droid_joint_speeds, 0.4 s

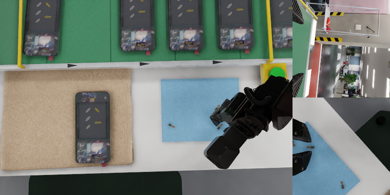R joints -81 -70 108 -88 11 -29 59, 360 -369 30, -13 11 -99, 67 74 0, 20. L joints 21 19 8 -112 25 -2 5, 497 362 165, 100 9 -4, 9 -99 8, 95. Camera 341 -201 840, 12 2 -99, -2 -100 -3

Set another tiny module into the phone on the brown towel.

[0.04, 0.02, 0.01, 0.02, 0.01, 0.05, -0.05, 0.85, 0.00, 0.00, 0.00, 0.00, 0.00, 0.00, 0.00, 0.00]
